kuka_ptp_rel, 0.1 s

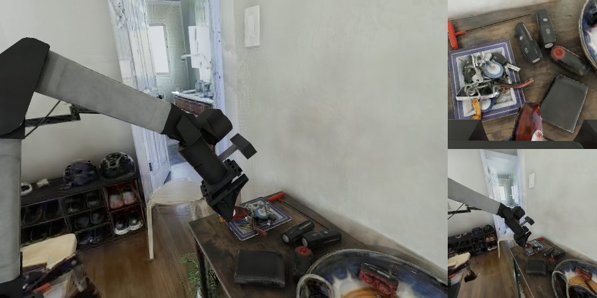R joints 13 106 76 -30 15 22, 414 70 109, 53 -14 -84, -22 -98 2, 35. Camera 218 -370 438, 40 86 -33, 90 -44 -6

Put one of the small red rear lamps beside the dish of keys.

PTP_REL {A1 1.50, A2 -0.42, A3 -0.69, A4 0.33, A5 0.08, A6 0.00}
GRIP(0.0)
